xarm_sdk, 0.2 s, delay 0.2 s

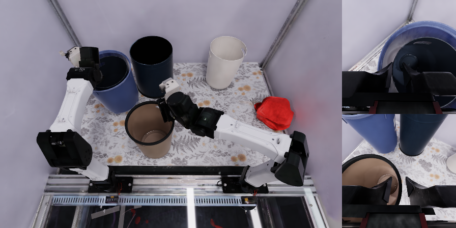R 269 46 244, 73 50 -47, 56 -83 -1, 43. L 410 390 258, 59 55 -59, 72 -70 6, 28. Camera -123 13 858, 51 2 -86, 1 -100 -2
right.set_servo_cartesian([269.1, 46.1, 243.9, -178.9, -62.2, 32.9])
right.set_gripper_position(398)
left.set_servo_cartesian([410.2, 389.6, 257.9, 174.0, -53.8, 50.6])
left.set_gripper_position(262)

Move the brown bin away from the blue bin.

right.set_gripper_position(0)
left.set_servo_cartesian([414.0, 384.9, 255.1, 173.7, -53.2, 50.9])
left.set_gripper_position(0)
